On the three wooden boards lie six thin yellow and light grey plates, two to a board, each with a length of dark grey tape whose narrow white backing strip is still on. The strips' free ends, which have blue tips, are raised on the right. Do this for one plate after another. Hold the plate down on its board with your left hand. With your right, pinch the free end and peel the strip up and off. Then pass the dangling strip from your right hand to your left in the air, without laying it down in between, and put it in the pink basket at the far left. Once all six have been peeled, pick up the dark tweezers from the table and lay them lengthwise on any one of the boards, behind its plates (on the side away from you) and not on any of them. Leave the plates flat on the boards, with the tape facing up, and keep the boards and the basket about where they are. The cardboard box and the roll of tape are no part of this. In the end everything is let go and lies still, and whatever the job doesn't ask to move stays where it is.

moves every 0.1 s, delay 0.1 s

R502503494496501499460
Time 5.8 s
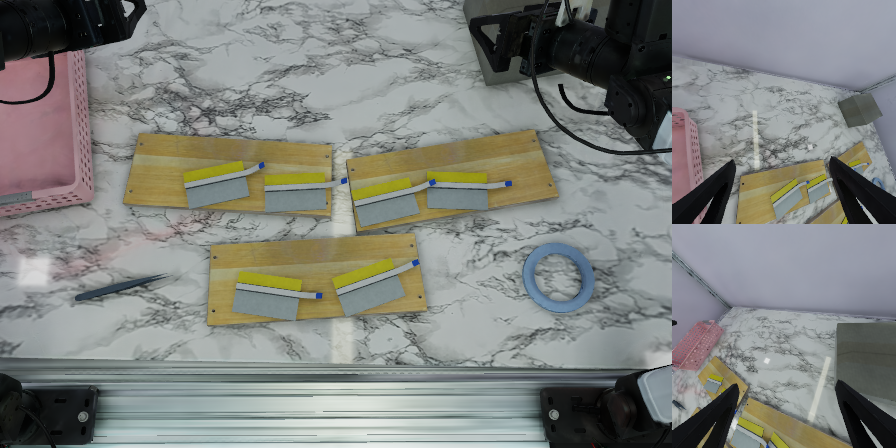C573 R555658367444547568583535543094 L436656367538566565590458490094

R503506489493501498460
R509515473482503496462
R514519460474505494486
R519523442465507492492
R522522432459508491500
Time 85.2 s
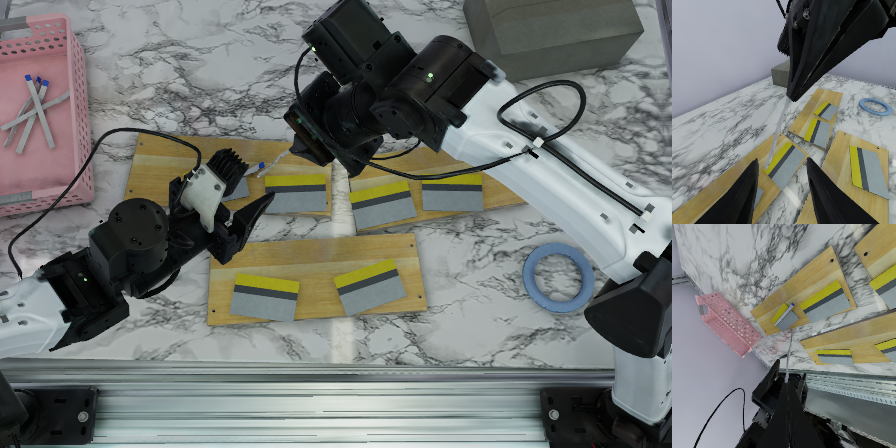C573 R491663325444582509565551444001 L480676319567532567570503428049

L525497524502500497500
L522489522503500495460
L517486519504500494460
L511486514504500495465
L508486511503500495491
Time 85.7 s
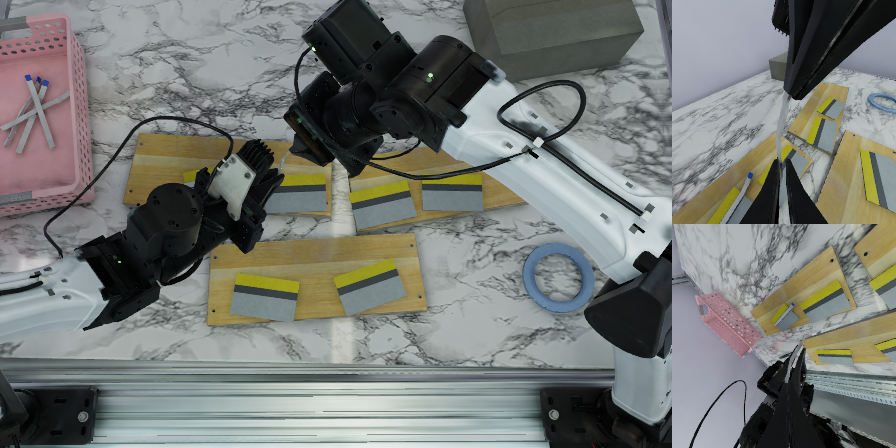C573 R491663325444582509565551444001 L486681323566535566570504428007

L507487510503500495500
L507487509503500495500
L507486509503500495500
L507486509503500495497
R501499500500500500518 L506487508503500496497
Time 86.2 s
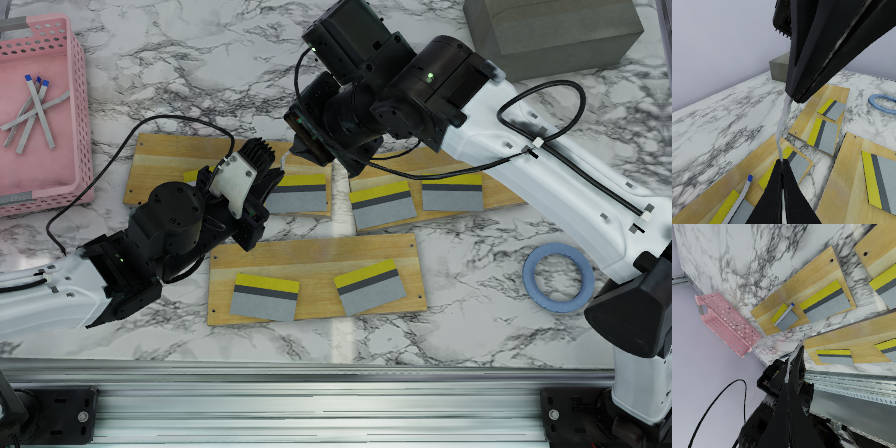C573 R491663325444582509565551444001 L486681324566535566570504428004

R501498500500500500518 L504489505502500496497
R507493501500500500515 L501491503
R512487501 L497496501499499500497
R515483501 L481494505494496503497
R518481503500498500500 L468489508491493504497
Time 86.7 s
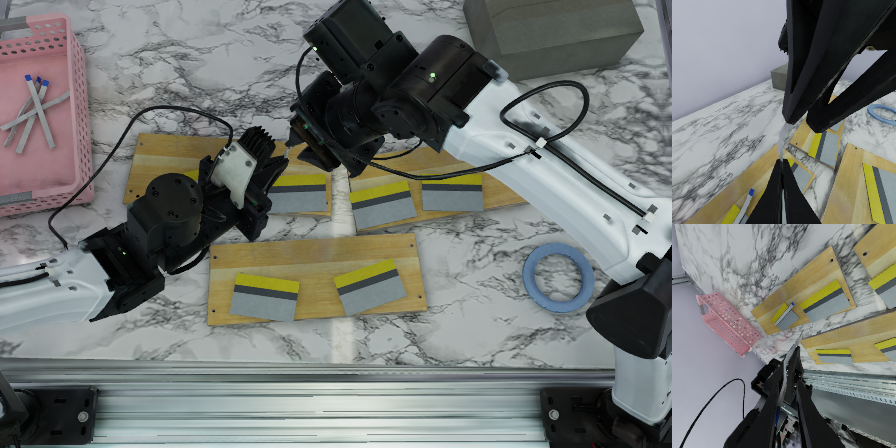C573 R492662324444582509565551444018 L488677326568530567570503429004

R504498509505491499500 L443491513484488507497
R489515513509484498500 L426495515479485508497
R466544521515474496524 L414507515473483511497
R448573529519465494524 L409520512468483513497
R443586532520464493515 L408528507464484515497
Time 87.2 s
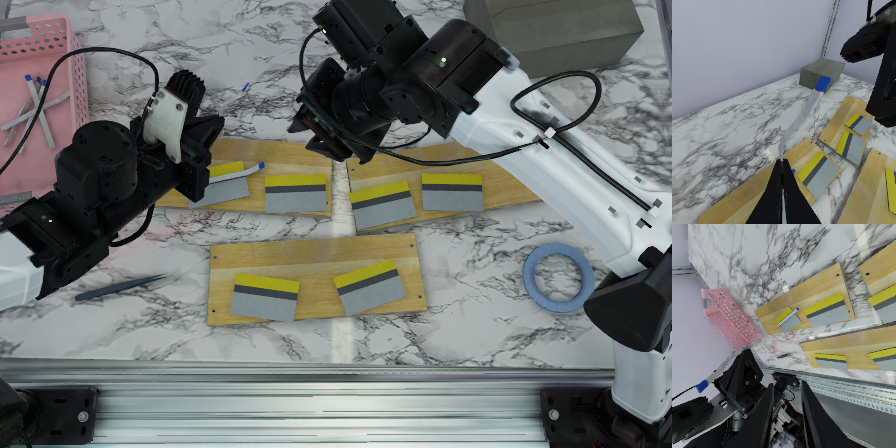C573 R491663329443582509571555456033 L465667337553540575582498443004

R446584526520464493500 L409531503463485514497
R462559515516471496500 L410529500462485513497
R474534511514479499500 L411527497463486513497
R489521505509487500500 L413533496462486513497
R493517504506492500500 L414540494460486512497
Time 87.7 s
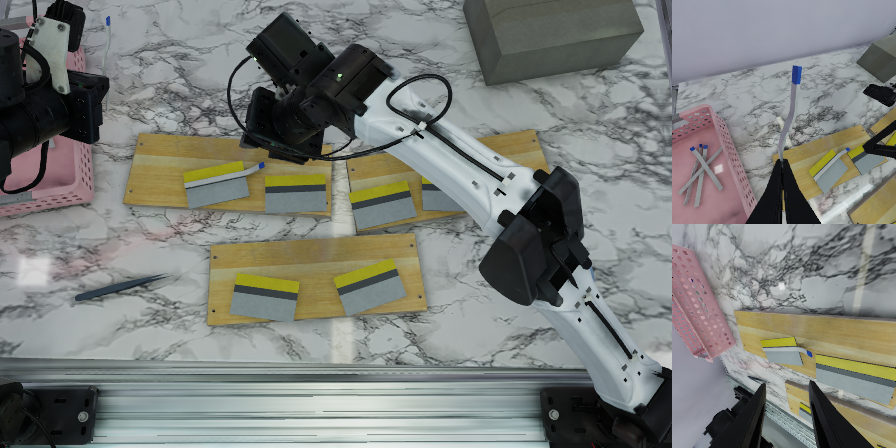C573 R476690337447584504584554490041 L428667350527567569595493469004

R494517503504495500500 L416552492460486511497
R497517501502496499500 L418558491461487510497
R497515500502497499500 L431568487465489508497
R498513500501497499500 L443572485469491507497
R498510500501497499500 L465571481477495505497
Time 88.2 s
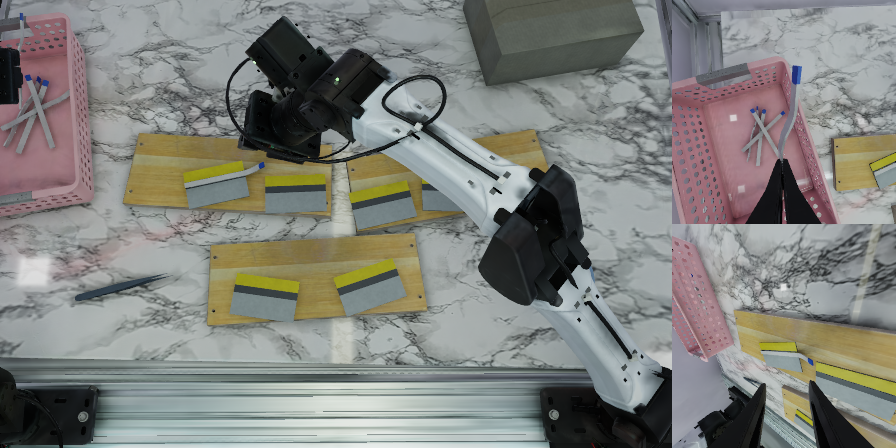C573 R475692338446584505584554495041 L394683358507589545600496493004

R497507500502497500500 L481567482483498504497
R497507500 L493555483490500503497
R497507500 L498551483492501502497
R499506500 L500541481493500502497
R499506499 L500530483493500502497
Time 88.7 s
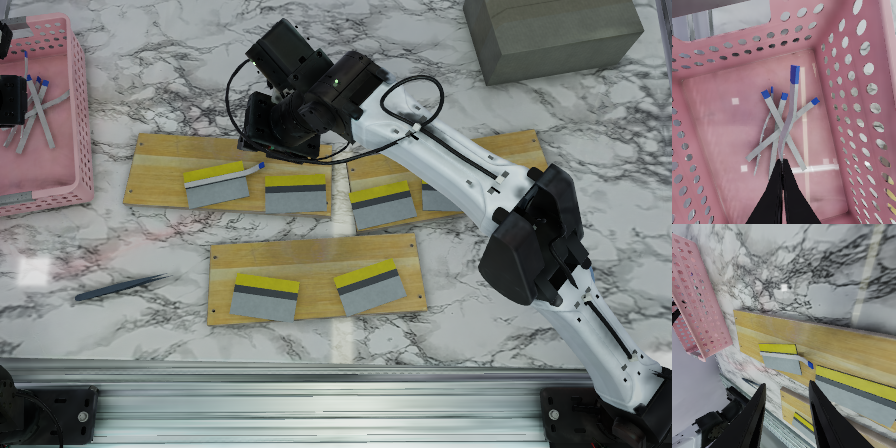C573 R474693338445583506584555498041 L387702357503594534600498497004

R499506499 L500521482493500502497
R500506499 L500516482493500501497
R500506499 L501516479491500501519
R500505500 L502516477490500501519
R501504500 L502504476490500501517
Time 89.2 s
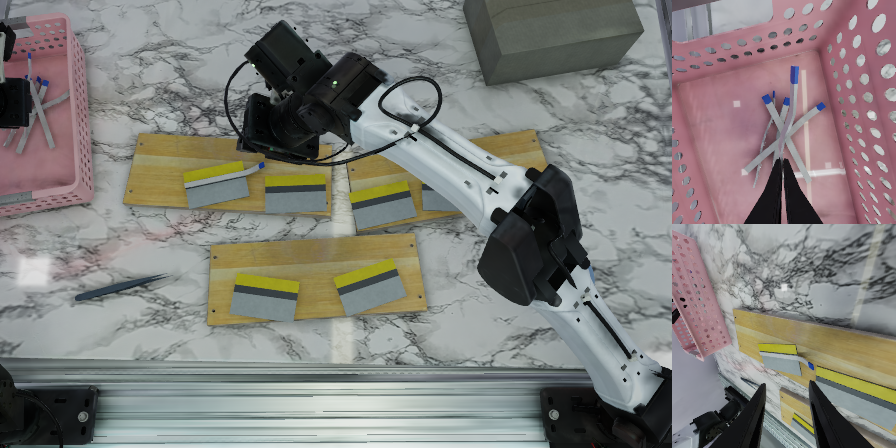C573 R474694338445584505584555499041 L387704359502593537600499497013

R500502500 L502492476490500500500
L505468476490500500500
L507443477492500499500
L522432474495500494500
L538432466496499490500
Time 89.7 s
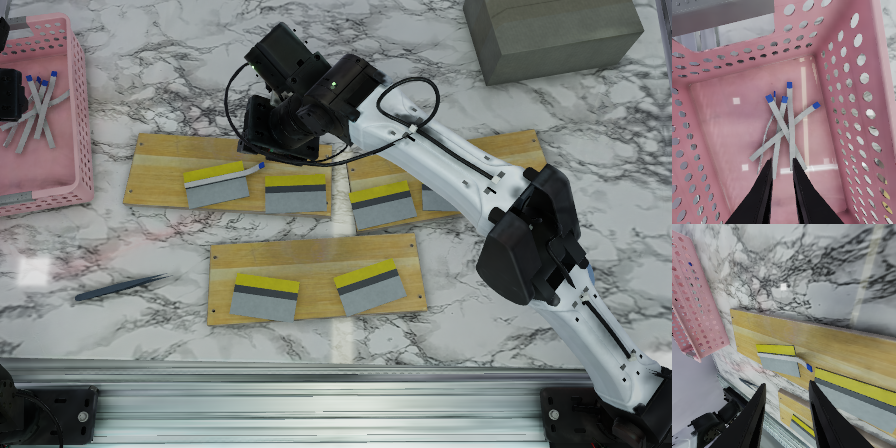C573 R474695338446584505584554499041 L387696359502594535600499497022

L564455453496498482500
L583477448496497476500
R501501500 L595496445496497471500
R501502500499501499500 L597507445496495469500
R501508499 L594509452498493468500
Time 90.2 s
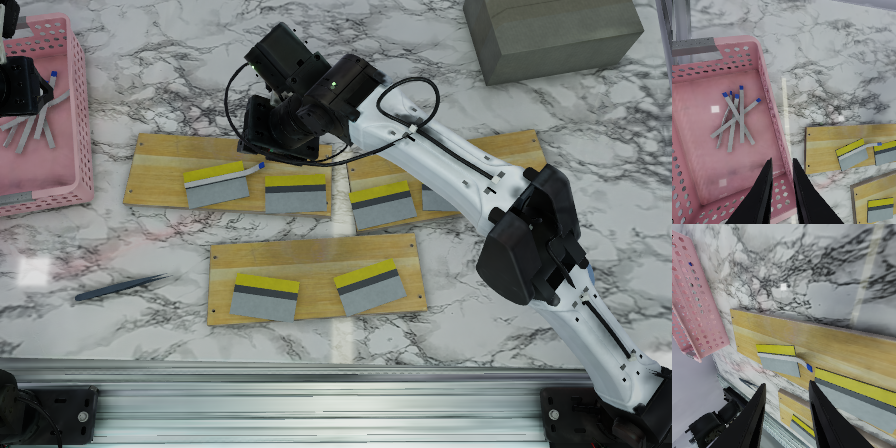C573 R474695338446584505584554499041 L410679349520589542598480496022

R502512499498501498500 L593506458501492468500
R502518498497501497500 L590509463503492468478
R503523498496501496500 L587513467504491468478
R503525498496501496500 L572525474503491472489
R503523498496501496500 L559533480502491476500
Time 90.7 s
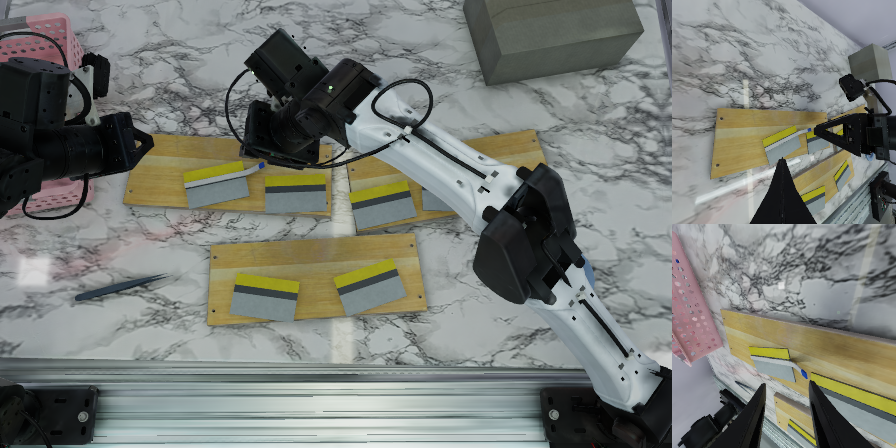C573 R475700338448585503585552498041 L446683334548575546585447496000

R502514498498501497500 L535536490502491483500
R501507499 L518541498501492489500
L504539500500493495500
L499534498499495498500
L498524495499497499500
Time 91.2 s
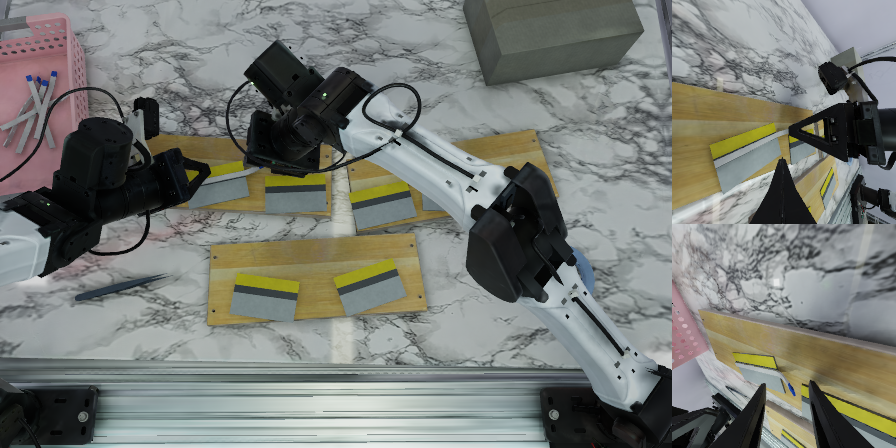C573 R475705337450587501587550496041 L459696331558564550574433499000

L497518493
L496516490498498502500
L495517488496499503500
L494519486495499504500
L492520486494499504500
